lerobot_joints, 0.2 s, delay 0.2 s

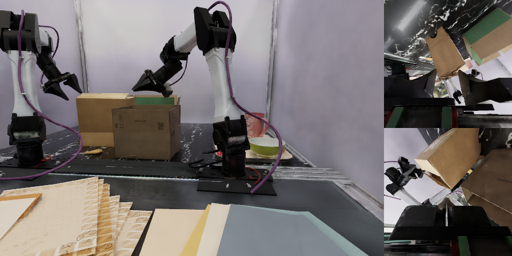R joints 35 106 94 -47 -44 73, 265 61 228, -8 79 -61, -45 -58 -68, 0. L joints 29 102 98 -89 28 -32, 292 357 205, 19 -44 -88, 84 -40 38, 60. Camera -557 -257 250, 97 12 -20, 12 -99 0
{"right_j1.pos": 35.4, "right_j2.pos": 106.1, "right_j3.pos": 94.4, "right_j4.pos": -46.7, "right_j5.pos": -43.7, "right_j6.pos": 73.0, "right_grip.pos": 0, "left_j1.pos": 28.8, "left_j2.pos": 101.7, "left_j3.pos": 97.8, "left_j4.pos": -89.5, "left_j5.pos": 28.3, "left_j6.pos": -31.8, "left_grip.pos": 69}

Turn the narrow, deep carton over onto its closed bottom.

{"right_j1.pos": 32.4, "right_j2.pos": 106.0, "right_j3.pos": 84.2, "right_j4.pos": -35.6, "right_j5.pos": -49.1, "right_j6.pos": 94.3, "right_grip.pos": 0, "left_j1.pos": 31.0, "left_j2.pos": 105.1, "left_j3.pos": 92.1, "left_j4.pos": -89.2, "left_j5.pos": 29.7, "left_j6.pos": -44.0, "left_grip.pos": 71}
